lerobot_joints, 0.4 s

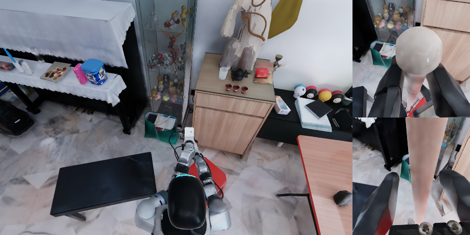R joints -45 -3 2 47 2 4 14, 457 -45 819, 87 38 -31, 42 -91 5, 46. L joints -77 -32 29 37 23 43 25, 456 -47 955, 91 -4 -42, -2 -100 4, 20. Camera -123 20 1797, 64 0 -77, 0 -100 0
{"right_j1.pos": -45.4, "right_j2.pos": -3.1, "right_j3.pos": 2.1, "right_j4.pos": 47.5, "right_j5.pos": 1.9, "right_j6.pos": 4.1, "right_j7.pos": 14.2, "right_grip.pos": 66, "left_j1.pos": -76.8, "left_j2.pos": -31.8, "left_j3.pos": 29.1, "left_j4.pos": 36.6, "left_j5.pos": 22.6, "left_j6.pos": 42.6, "left_j7.pos": 24.9, "left_grip.pos": 29}

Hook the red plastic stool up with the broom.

{"right_j1.pos": -47.7, "right_j2.pos": -2.6, "right_j3.pos": 1.7, "right_j4.pos": 52.4, "right_j5.pos": 1.8, "right_j6.pos": 1.5, "right_j7.pos": 13.5, "right_grip.pos": 2, "left_j1.pos": -76.8, "left_j2.pos": -31.8, "left_j3.pos": 29.1, "left_j4.pos": 36.6, "left_j5.pos": 22.6, "left_j6.pos": 42.6, "left_j7.pos": 24.9, "left_grip.pos": 0}
